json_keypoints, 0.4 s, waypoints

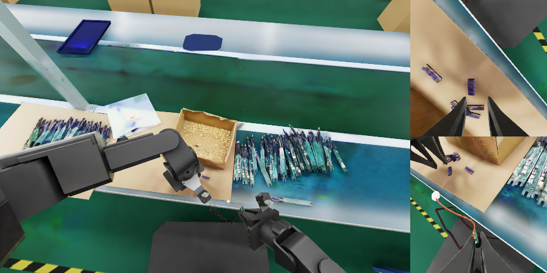R 287 -83 45, 53 53 -66, 48 -83 -29, 6. L 384 87 36, 0 0 -100, -65 76 0, 26. Base. Camera 218 27 620, 49 0 -87, 2 -100 0
{"right": {"points": [223.9, -146.1, 124.5, 280.9, -71.6, 48.6, 293.4, -93.4, 41.1]}, "left": {"points": [384.1, 87.1, 155.6, 369.4, 104.3, 35.6, 399.2, 69.7, 35.7]}, "base": [0.0, 0.0, 0.000]}

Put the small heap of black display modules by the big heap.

{"right": {"points": [223.9, -146.1, 124.5, 282.4, -74.2, 47.8, 292.0, -90.8, 42.1]}, "left": {"points": [385.1, 87.3, 145.9, 370.3, 106.5, 26.1, 400.4, 70.8, 25.7]}, "base": [-0.1, 0.0, 0.000]}
